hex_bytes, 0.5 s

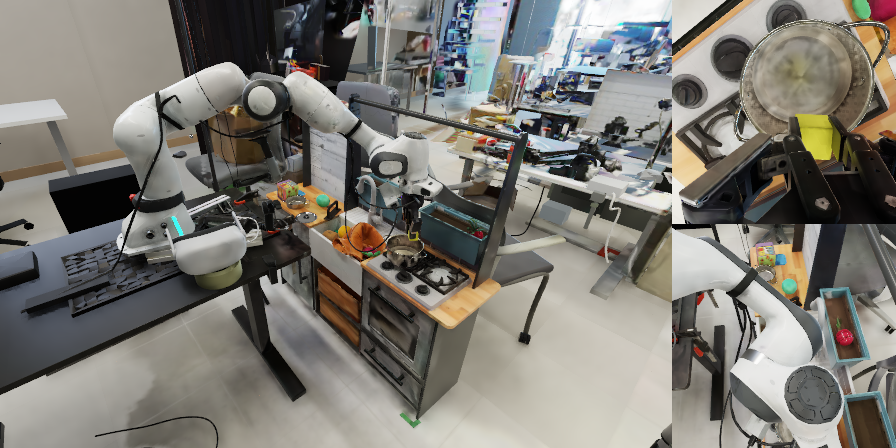R 256 642 996, 8 100 1, -10 0 100, 30. Camera 890, 0 52 85, 100 0 0

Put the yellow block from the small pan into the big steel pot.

82B8029B07F78037EFFEF
